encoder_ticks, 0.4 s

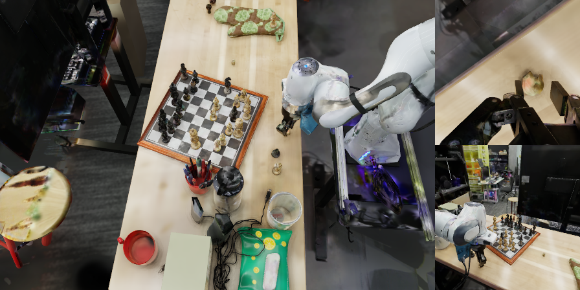R joints -11 -30 19 -168 14 137 31, 314 32 30, -2 1 -100, 59 81 -1, 37. Camera 512 661 1101, 4 -45 -89, -100 -7 -1
1925,1704,2265,136,2212,3610,2402,37

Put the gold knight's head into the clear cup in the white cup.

1924,1740,2274,118,2216,3679,2403,37
